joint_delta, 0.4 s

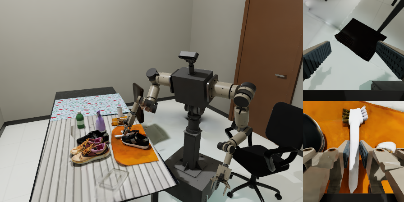R joints 157 -105 56 71 -6 -108 -121, 588 -332 33, 37 -19 -91, -44 -90 1, 18. L joints -81 -90 108 -100 25 42 -29, 462 436 -205, 59 1 -81, 2 -100 0, 76. Base. Camera 1568 762 850, -73 -60 -34, -63 77 0

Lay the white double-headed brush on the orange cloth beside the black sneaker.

R499512485502516505512482
